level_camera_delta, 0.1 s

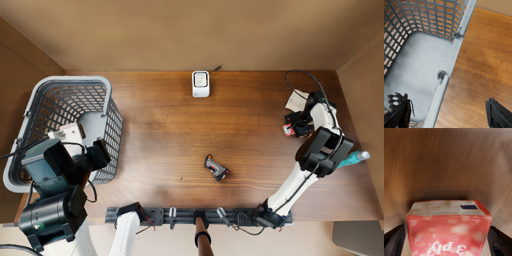R 501 868 332, 7 100 0, 30 -2 -95, 77. L -299 520 144, -24 69 68, 94 0 33, 72. Camera 885, 0 93 36, 100 0 0

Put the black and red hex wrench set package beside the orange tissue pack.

R502492501501502500501 L500500500500500500499
